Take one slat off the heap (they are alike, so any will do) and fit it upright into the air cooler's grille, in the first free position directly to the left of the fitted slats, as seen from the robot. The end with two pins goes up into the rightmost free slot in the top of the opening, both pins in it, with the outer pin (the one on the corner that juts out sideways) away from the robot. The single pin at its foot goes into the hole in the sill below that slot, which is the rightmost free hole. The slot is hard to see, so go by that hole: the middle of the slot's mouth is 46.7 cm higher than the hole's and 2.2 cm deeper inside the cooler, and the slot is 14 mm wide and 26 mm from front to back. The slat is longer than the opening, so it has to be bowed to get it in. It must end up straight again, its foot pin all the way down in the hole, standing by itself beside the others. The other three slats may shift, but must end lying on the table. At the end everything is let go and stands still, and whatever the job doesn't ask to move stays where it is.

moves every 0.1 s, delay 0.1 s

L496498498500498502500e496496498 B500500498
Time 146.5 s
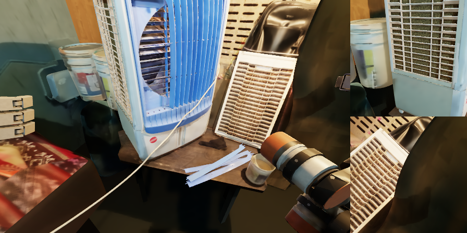C535 R611535334501538592400502500142e604606305 L376561333497536593595472514145e339582300 E500536

L486492494500493507500e484485491
L474485488500486512500e472472481
L466480481499481516500e464463472
L461478476500478516500e463458463
L461478473500476515500e466460457
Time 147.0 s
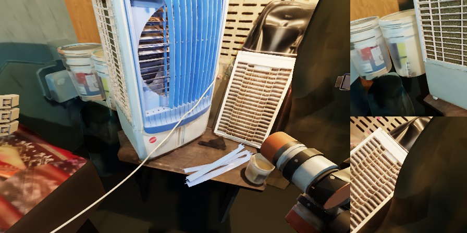C535 R611535334501538592400502500142e604606305 L362553325463533587591493541145e328570290 E500536

L465481472500477512500e473464457
L472486475501481509500e481474463
L483492485500488505500e489484476
L494497495500496502500e496494491
hold
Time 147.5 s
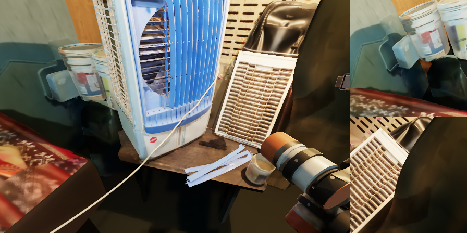C535 R611535334501538592400502500142e605606304 L350546315436526572576505565145e318557274 E500536

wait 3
B500495495
B500490491
B501485488
B501482485
B501480484
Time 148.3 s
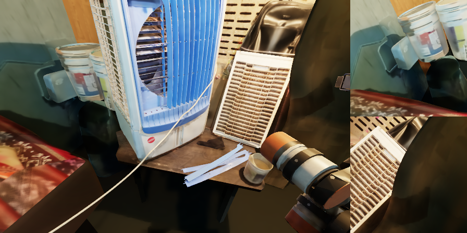C535 R611535334501538592400502500142e604606305 L350546315436526572576505565145e317557274 E500536

B501480483
B501480483
B501479483
B502479483
B502479483
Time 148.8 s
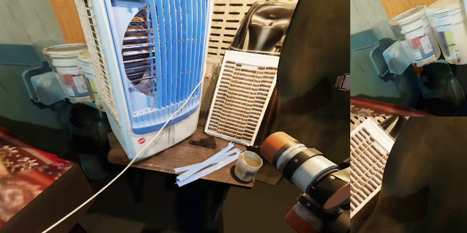C535 R611535334501538592400502500142e604606305 L350546315436526572576505565145e317557274 E500536

B502479483
B502480483
B502480483
B502480483
B502480483
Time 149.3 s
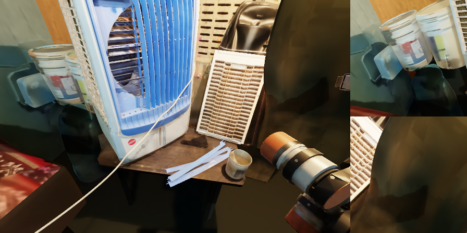C535 R611535334501538592400502500142e604606305 L350546315436526572576505565145e317557274 E500536

B501480483
B501479483
B501479483
B501479483
B501479482
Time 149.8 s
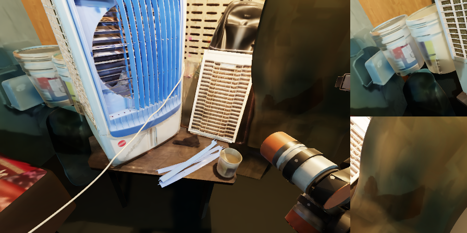C535 R611535334501538592400502500142e604606305 L350546315436526572576505565145e317557274 E500536

B500480483
B500480483
B500480483
B499479483
B499479482
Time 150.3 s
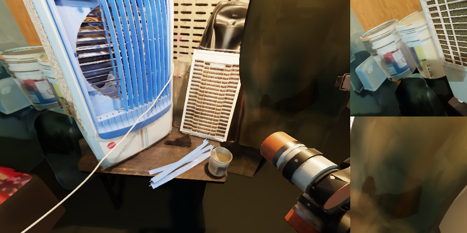C535 R611535334501538592400502500142e604606305 L350546315436526572576505565145e317557274 E500536

B499479482
B499479483
B499479483
B499479483
B499479483
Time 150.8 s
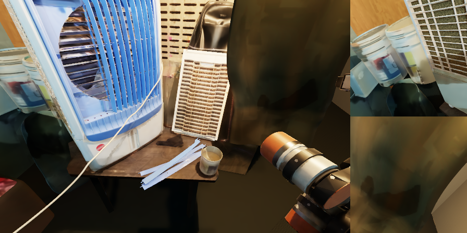C535 R611535334501538592400502500142e604606305 L350546315436526572576505565145e317557274 E500536

B499479482
B499479483
B499479483
B499479483
B499479483
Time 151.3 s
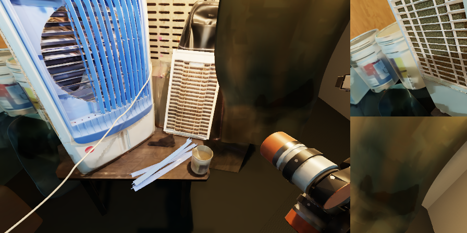C535 R611535334501538592400502500142e604606305 L350546315436526572576505565145e317557274 E500536

B500479482
B500479482
B500479483
B499479483
B499479483
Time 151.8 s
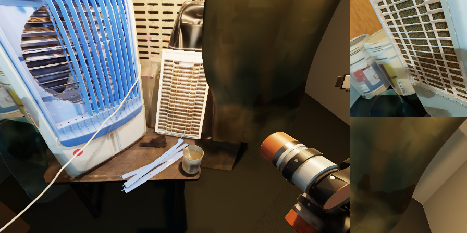C535 R611535334501538592400502500142e604606305 L350546315436526572576505565145e317557274 E500536

B499479483
B499479483
B499479483
B499479483
B499479483
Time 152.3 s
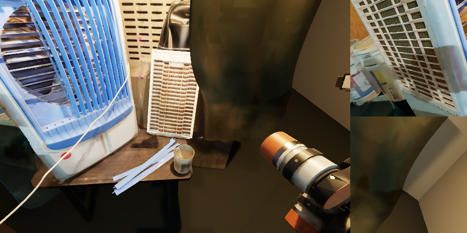C535 R611535334501538592400502500142e604606305 L350546315436526572576505565145e317557274 E500536

B500479482
B500479483
B500479483
B499479483
B499479483
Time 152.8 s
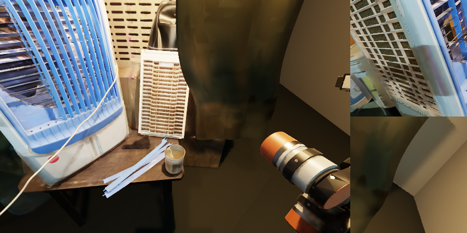C535 R611535334501538592400502500142e604606305 L350546315436526572576505565145e317557274 E500536

B499479483
B499479482
B500479482
B500479483
B500479483
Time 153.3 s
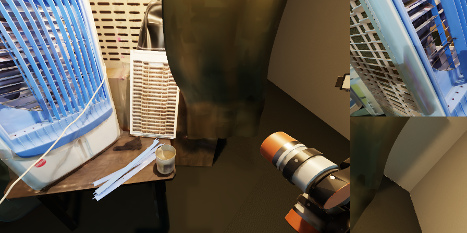C535 R611535334501538592400502500142e604606305 L350546315436526572576505565145e317557274 E500536

B499479483
B499479483
B499479482
B499479483
B500479483
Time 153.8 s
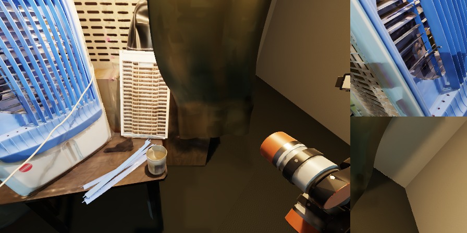C535 R611535334501538592400502500142e604606305 L350546315436526572576505565145e317557274 E500536

B500479483
B500479483
B500479482
B499479482
B499479483
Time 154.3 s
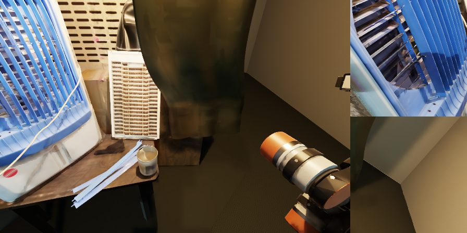C535 R611535334501538592400502500142e604606305 L350546315436526572576505565145e317557274 E500536

B499479483
B500479483
B500479483
B500479483
B500478483
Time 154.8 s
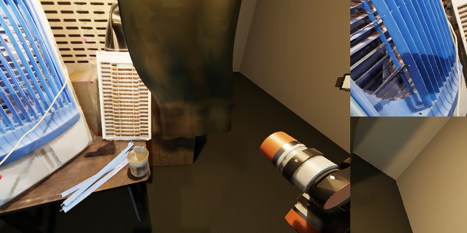C535 R611535334501538592400502500142e604606305 L350546315436526572576505565145e317557274 E500536

B500478483
B500478483
B500479482
B500479482
B500479483
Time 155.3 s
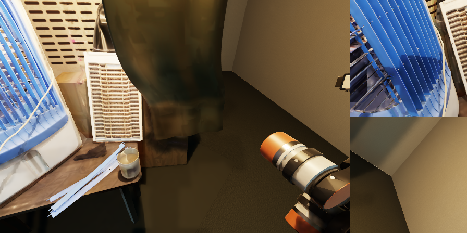C535 R611535334501538592400502500142e604606305 L350546315436526572576505565145e317557274 E500536

B499479483
B499479483
B499479483
B500478483
B500478483
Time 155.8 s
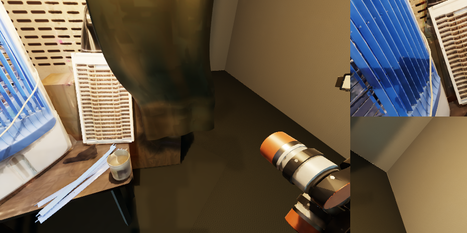C535 R611535334501538592400502500142e604606305 L350546315436526572576505565145e317557274 E500536

B500483487
B500488491
B499493494
hold
hold
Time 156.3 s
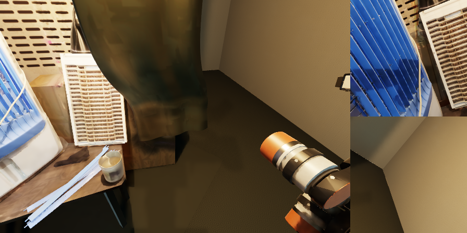C535 R611535334501538592400502500142e604606305 L350546315436526572576505565145e317557274 E502534

hold
hold
hold
E728452
E728452
E681483
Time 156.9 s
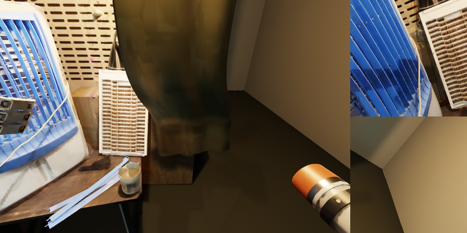C526 R639536284537538585408502540142e621607260 L392548370470526592595505530145e345558345 E517529

E611499
E539500
E506500
hold
hold
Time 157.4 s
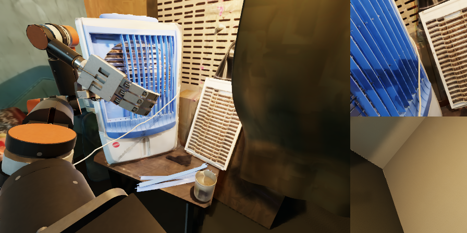C526 R645536229566538564430502571142e619607213 L448548401507526596600505492145e395559396 E545526

R498495501502500498500 L503502502
R497491502503500496500 L506504503
R493482503506500491500 L512509507498500500500e492507498
R489474505508499487500e499501500 L518513511497500500500e491510498
R483467509509499483500e499500501 L522521515496499502500
R479463511511498480500 L527526518496499502500
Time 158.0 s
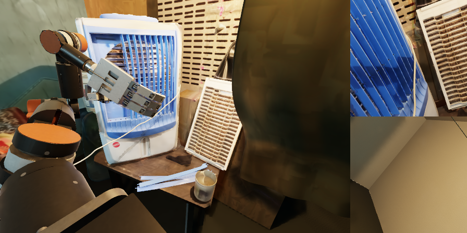C526 R639524232571514569429507570142e621605213 L456554406506529595600505492145e396565396 E545526

R469459518509496475500 L530534520496499502500
R461458524508495471500 L532540521496498502500
R453464534505491469500e505494499 L533549522496498503500
R447469543501489467500e502496501 L532556522496498504500
R446485555496486469500 L528564520496497504500
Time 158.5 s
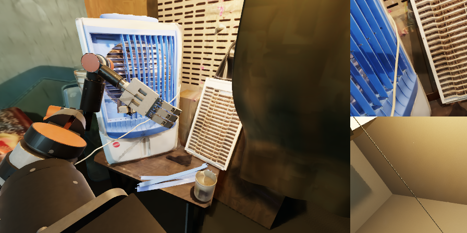C526 R615502248551466579431539561142e625600213 L474577419501536593599510495145e404581397 E545526

R444496564491483469500 L525569518497497505500
R448511570486481472500 L520574514498498506500
R454524574482480475500 L515576510498498506500
R463538573478479480500 L508577506499497507500
R473547570476479486500 L504576502500498507500
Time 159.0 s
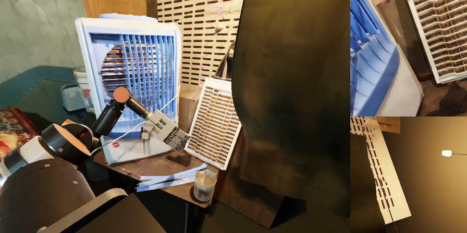C526 R587512288496480598447583515142e626596213 L484617427492537593598520500145e406602391 E545526

R481552562476480491500 L499572498500499507500
R488554555475482494500 L495568495500499507500
R493551545477484498500 L493560493500500507500
R499547536479486501500 L491552491500500506500
R501540527482489502500 L491542491501500505500
